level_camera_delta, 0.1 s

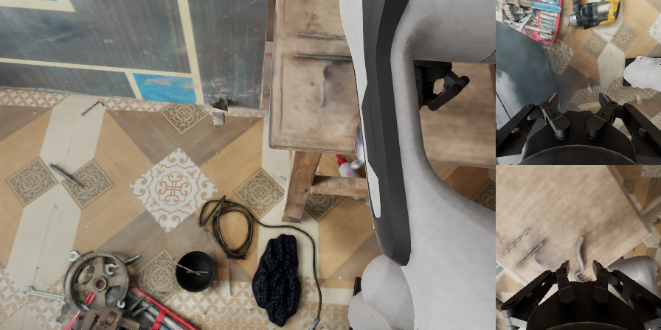R 218 487 325, 2 100 -2, 71 -3 -71, 50. L -129 731 -424, -4 100 -1, 96 3 -27, 85. Camera 1057, 0 92 40, 100 0 0

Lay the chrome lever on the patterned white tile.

R497506500502497502501
